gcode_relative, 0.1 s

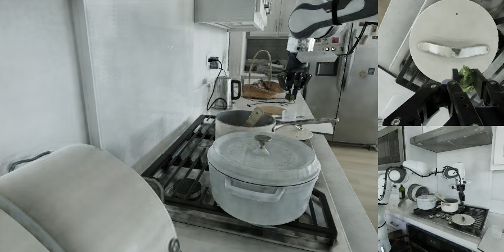R 628 -281 203, 6 -6 -100, 55 84 -2, 21. Camera 286 701 400, 63 -71 -32, -75 -66 0

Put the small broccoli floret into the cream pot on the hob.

G91 G1 X4.3 Y13.4 Z4.8 A-0.2 B-0.4 C-0.9 S20.9
